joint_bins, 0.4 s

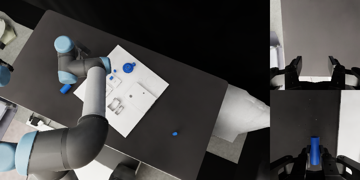R joints -151 -54 89 -124 -90 46, 520 196 52, 0 0 -100, -29 -96 0, 14. L joints -165 -98 123 -115 -90 14, 350 480 185, 0 0 -100, 0 -100 0, 44. Camera 269 -231 1130, 22 9 -97, 39 -92 0

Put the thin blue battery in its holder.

114 111 152 120 128 114 0 128 128 128 128 128 128 133
